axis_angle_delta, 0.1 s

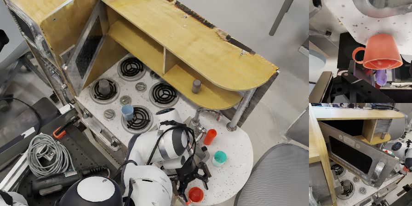R 501 -335 40, -19 -69 -70, 96 -26 -1, 85. Camera 236 -397 1149, 33 35 -88, 72 -69 0

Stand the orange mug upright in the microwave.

position: 0.0 0.0 0.0; rotation: 0.89 0.36 -0.29 0.1; gripper: 8.1
